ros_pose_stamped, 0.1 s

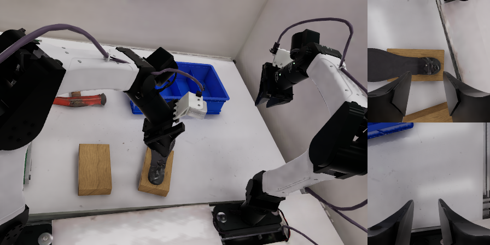R 270 -380 205, 48 -8 -88, -16 -99 0, 36. L 152 -58 152, -30 -67 -68, -95 30 13, 46. Camera -267 192 715, 61 -39 -69, -25 -92 30
right_pose: {position: {x: 0.2702, y: -0.3799, z: 0.2048}, orientation: {x: 0.966, y: -0.078, z: 0.248, w: 0.019}}
right_gripper: {position: 0.0358}
left_pose: {position: {x: 0.1523, y: -0.0576, z: 0.1516}, orientation: {x: 0.560, y: -0.724, z: 0.188, w: 0.356}}
left_gripper: {position: 0.0461}

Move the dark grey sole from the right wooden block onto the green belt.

right_pose: {position: {x: 0.2702, y: -0.3799, z: 0.2050}, orientation: {x: 0.966, y: -0.078, z: 0.248, w: 0.019}}
right_gripper: {position: 0.0363}
left_pose: {position: {x: 0.1380, y: -0.0616, z: 0.1377}, orientation: {x: 0.554, y: -0.727, z: 0.170, w: 0.368}}
left_gripper: {position: 0.0463}
